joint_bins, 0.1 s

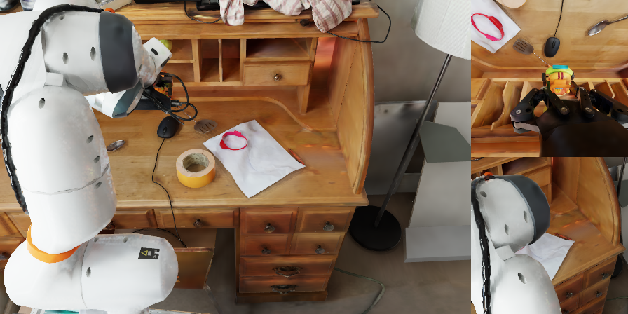R joints 7 14 6 -133 34 190 -30, 661 84 225, 65 8 -76, -12 99 1, 51. Camera -277 -248 957, 68 6 -73, 9 -100 0

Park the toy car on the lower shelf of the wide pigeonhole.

133 134 121 138 127 123 130 36
